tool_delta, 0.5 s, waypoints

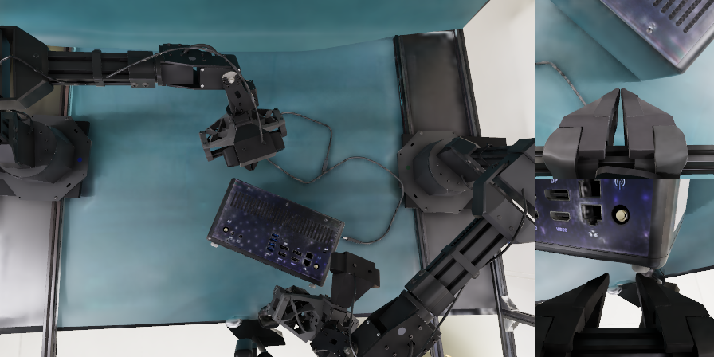R 76 643 -103, -29 93 24, 87 36 -34, 24. L -5 651 146, 16 85 -50, -94 -2 -33, 0. Camera 815, 4 98 18, 100 -4 0

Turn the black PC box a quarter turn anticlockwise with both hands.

R503495497501500500499 L513503492502502503500
